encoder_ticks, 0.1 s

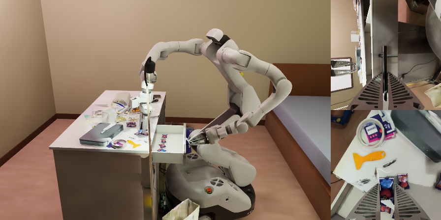R joints 44 -1 -114 -60 173 -34 -61, 543 73 160, 13 1 -99, 10 -100 0, 35. L joints 119 26 -1 -120 83 -7 20, 250 159 62, 84 -39 -37, -34 16 -93, 9. Camera 985 1683 896, -33 -88 -34, -94 35 0
2551,2034,750,1363,4011,1659,1351,35,3406,2340,2041,688,2998,1972,2270,9

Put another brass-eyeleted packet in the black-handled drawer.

2560,2029,752,1352,4014,1659,1347,32,3406,2340,2041,688,2998,1972,2270,6
